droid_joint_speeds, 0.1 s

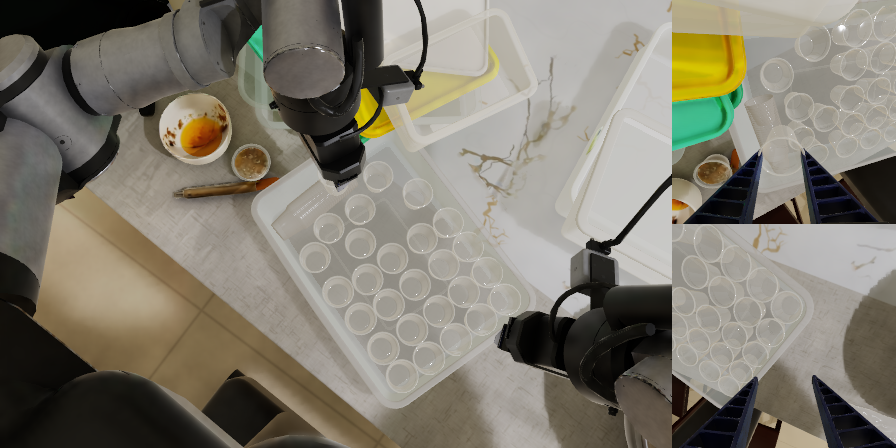R joints -72 -64 64 -115 -88 75 -43, 317 -128 117, 2 23 -97, 34 -92 -21, 55. L joints -48 51 -26 -102 75 103 67, 353 183 115, -4 -21 -98, -41 -89 21, 40. Camera 173 41 821, 18 14 -97, 61 -80 0

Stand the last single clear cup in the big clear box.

[0.00, 0.00, 0.00, 0.00, 0.00, 0.00, 0.00, 0.46, -0.70, -0.56, -0.84, 0.11, -0.49, 0.00, -0.12, 0.64]
